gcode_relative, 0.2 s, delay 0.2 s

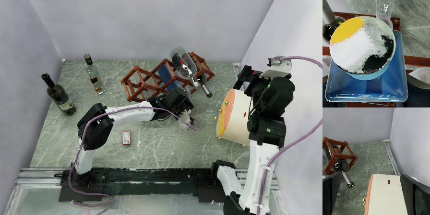R 262 -365 422, 97 -22 -11, -22 -98 -1, 87. L 352 -140 153, 55 -55 -62, -25 60 -76, 58. Camera -191 -10 947, 52 -4 -85, 0 -100 4

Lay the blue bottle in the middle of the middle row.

T2 G91 G1 X7.9 Y4.1 Z-2.0 A-0.2 B-0.2 C0.5 S18.3
